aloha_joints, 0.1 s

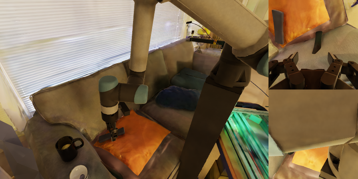R joints -142 -29 114 -177 -88 148, 319 432 356, 1 5 -100, -94 34 1, 66. Camera -75 672 907, 59 -60 -55, -72 -70 0
[-2.475, -0.515, 1.992, -3.088, -1.539, 2.588, 0.78]

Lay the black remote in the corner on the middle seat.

[-2.509, -0.308, 1.895, -3.295, -1.446, 2.601, 0.78]
